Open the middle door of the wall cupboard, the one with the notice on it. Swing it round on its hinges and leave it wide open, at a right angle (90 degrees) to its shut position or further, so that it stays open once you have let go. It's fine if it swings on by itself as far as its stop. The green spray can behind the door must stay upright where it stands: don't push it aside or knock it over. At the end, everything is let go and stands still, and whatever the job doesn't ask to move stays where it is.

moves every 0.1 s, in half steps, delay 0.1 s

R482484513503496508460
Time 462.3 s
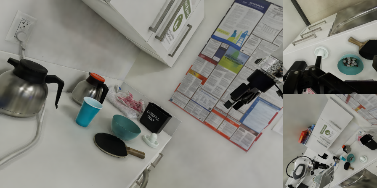C509 R598496412495595531426517435087e680455303

R463468526508494515460
R434444546514488526462
R412426560517484534473
R397416568518480540483
R391412571518478542493
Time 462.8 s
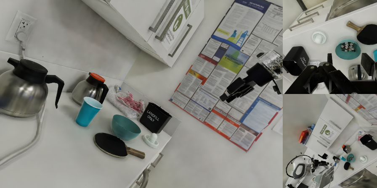C509 R588487420479589540427513433047e681454306

R391416571518478542500
R393420571518478540500
R395424570520478539500
R397426568520478539500
R405432565520478539500
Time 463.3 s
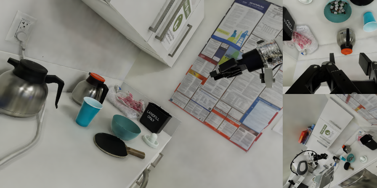C509 R569473432452573548433505426048e681448315

R410438560520478537500
R430452549516482528500
R432454547516484528500
R428452549519484532500
R441458541514486526500
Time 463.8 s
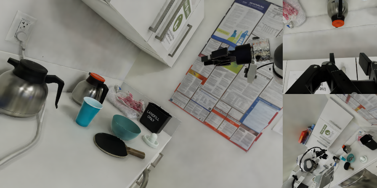C509 R556464440433555550441501419048e682444328

R436462544516484528500
R436460544519484530500
R445464539516486526500
R449470538513488522500
R455470535513490520500
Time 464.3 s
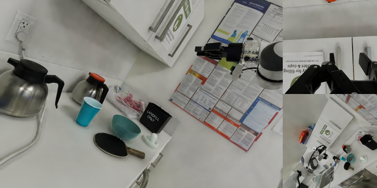C509 R546459446420538547448498414048e683442344

R458470533515490520500
R462474530513492518500
R469478525510494513500
R475480524510494511500
R479480521510496511500
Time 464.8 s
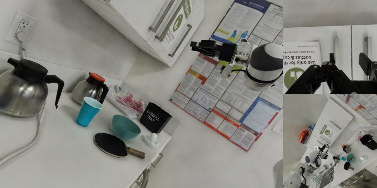C509 R540456450415526545453498412048e683442357

R481480521510496511500
R481482519508496511500
R481482519508494511500
R486482514507496509500
R492484511507496505500
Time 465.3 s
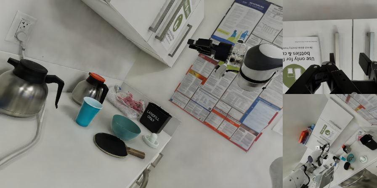C509 R536455452412519544455498411048e683444365

R497484509507498503500
R501486506
R501486506
R501488506
R501490506
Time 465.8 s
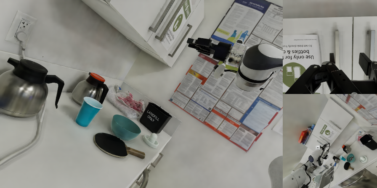C509 R536454453412518544455499411048e683444368

R501494504
R500496502
hold
hold
hold
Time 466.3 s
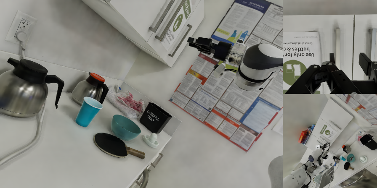C509 R536453453412517544456500410048e683445369

hold
R474494514
R447488526
R444488529
R427488539
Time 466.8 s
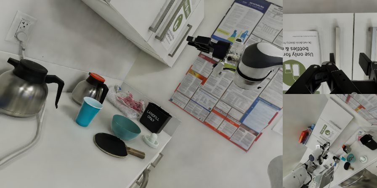C509 R532452454411516542457499410048e680444372

R418490545
R429490541
R426492544500506498500
R428494545500506498500
R434494542500506498500
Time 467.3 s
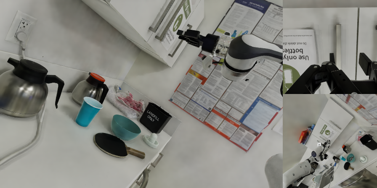C509 R520451460411517542457500410048e669442379

R439496539498506500500
R448496534498506500500
R456496529498506500500
R463496526
R474494518
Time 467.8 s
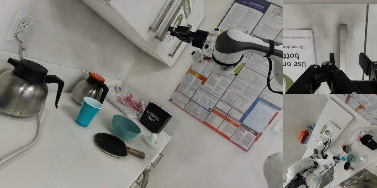C509 R510452465411517543457501410048e659442384

R480494517
R484496515
R482498515496504501500
R482498515496504501500
R480498513
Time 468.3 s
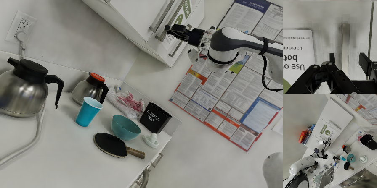C509 R507452467411517543457501410048e655442385

R483498511
R489496508
R495496507
R499496506496504501460
R499496506496504501460
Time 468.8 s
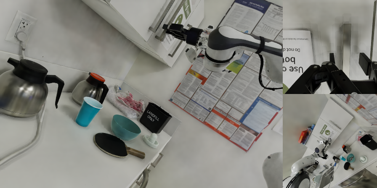C509 R505452468411517543457501410045e653442386

R499498504496504501460
R498498502496504501465
R498500502496504501475
R498500500498502500485
R498500500498502500486
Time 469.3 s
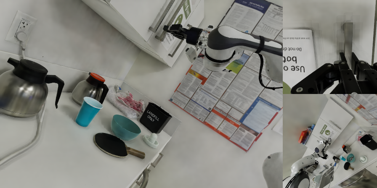C509 R505452469412517544456501410013e654442385

R498500500498502500486
R498500500498502500486
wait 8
R510500497
R521500493498498500490
R547500489498494500490
R570500483498490500490
R594500482498486500490
R611500483500482502490
R613500485500482502490
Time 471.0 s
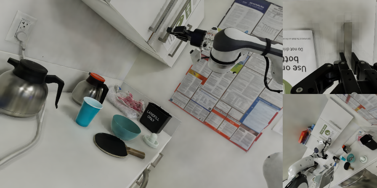C509 R512452467411519541458499409014e662443385

R620500492503482504490
R627500497503482504490
R622500502503482504490
R625500510505482503490
R628500517505484503490
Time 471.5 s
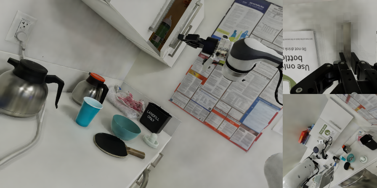C509 R528452466407519531468498405015e680452387

R622500520505486503490
R624500530505488503490
R625500536507488503490
R617500539506488501490
R616500547506488501490
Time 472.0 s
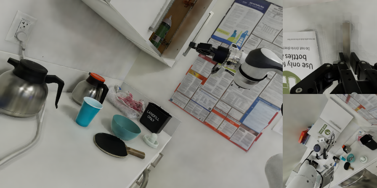C509 R545452468404518522478497403016e695464387

R615500554506488501490
R603500553506490501490
R600500562506490501490
R597500566508488501490
R589500566508490501490
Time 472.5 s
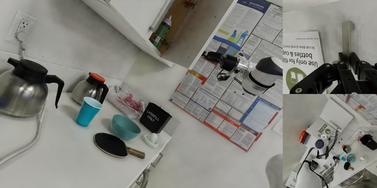C509 R561452475402518513486496401017e703474388

R586500574508490501490
R583500579508488501490
R572500574508488501490
R566500577508486501490
R561500582508486501490
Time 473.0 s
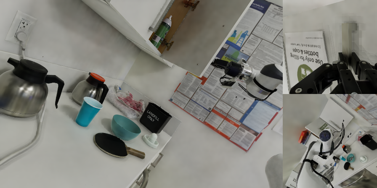C509 R575452486402517506493496400017e704481391

R554500577508486499490
R551500583506486499490
R548500590506486499490
R543500587506488501490
R537500587508488501490
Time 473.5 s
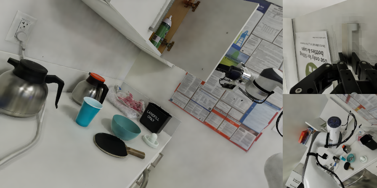C509 R585452499402517497502496400017e699484400

R531500582508488501490
R523500575506488501490
R518502566506490501490
R510502553506492501490
R507502544506494499490
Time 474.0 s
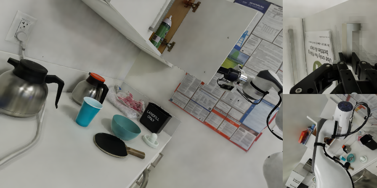C509 R591452511402517491508497400017e689485409

R503502536506494499490
R501502532506496499490
R500502530506496499490
R498502529506496499490
R498502527506496499490
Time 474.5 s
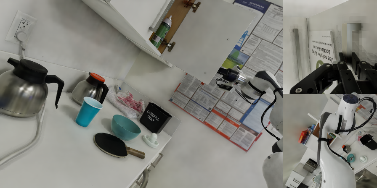C509 R592452516402516489511497401017e682486414

R498502527506496499490
R497502521506498499490
R494502515506498499490
R493502509506500497490
R493502505506498497490
